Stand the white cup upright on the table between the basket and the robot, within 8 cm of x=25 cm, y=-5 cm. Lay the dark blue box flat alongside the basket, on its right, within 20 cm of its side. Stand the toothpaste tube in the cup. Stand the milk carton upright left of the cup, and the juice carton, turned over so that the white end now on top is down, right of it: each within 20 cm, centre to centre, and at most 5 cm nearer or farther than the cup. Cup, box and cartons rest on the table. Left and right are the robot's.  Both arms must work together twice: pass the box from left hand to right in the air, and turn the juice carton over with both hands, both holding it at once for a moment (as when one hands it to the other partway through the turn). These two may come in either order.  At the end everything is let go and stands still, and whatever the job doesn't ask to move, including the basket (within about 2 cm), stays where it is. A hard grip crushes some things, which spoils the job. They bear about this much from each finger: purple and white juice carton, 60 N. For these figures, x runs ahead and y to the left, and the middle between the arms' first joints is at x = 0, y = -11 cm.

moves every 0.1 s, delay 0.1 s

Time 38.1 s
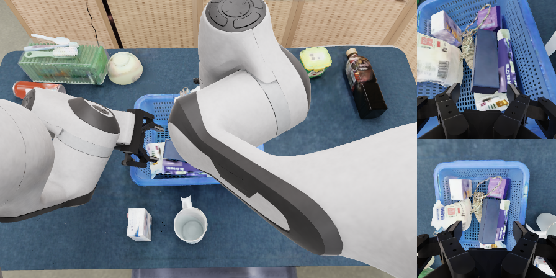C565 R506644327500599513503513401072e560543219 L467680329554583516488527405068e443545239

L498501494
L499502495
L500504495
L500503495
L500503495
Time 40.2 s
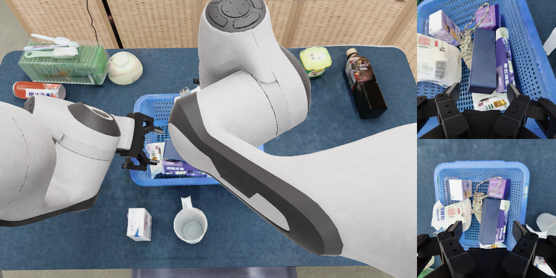C565 R506644327500599513503513401072e560543219 L467681328554582518488529405068e443545239

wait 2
L505505501501500502500
L510511502503500503500
L515519503502500503500
L516524504
L513524505
L511524507
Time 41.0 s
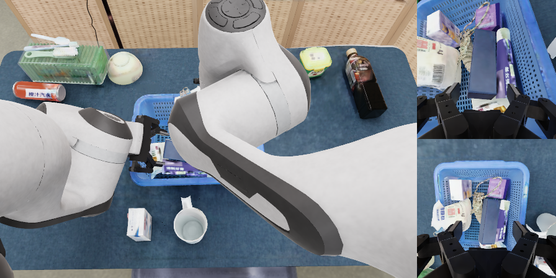C565 R506644327500599513503513401072e560543219 L471684327552583521488531406068e444545241

L509521511
L509519512
L509518513
L509517512
L507514511
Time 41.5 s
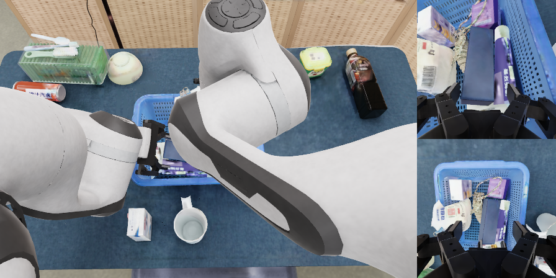C565 R506644327500599513503513401072e560543219 L474689328552583520488530406068e446547246

L506512510
L506511510
L505511510
L505510510
L505510509
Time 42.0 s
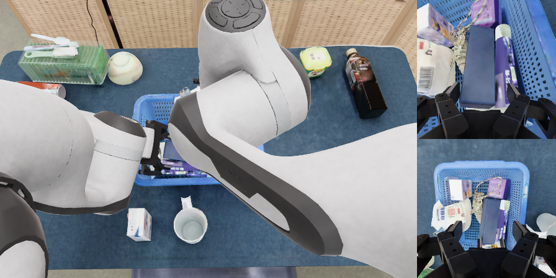C565 R506644327500599513503513401072e560543219 L475691328552583520488530405068e446548249

L505509509
L505509509500501501460
L504508509500501501460
L504508508500501501460
L504509507500500500460
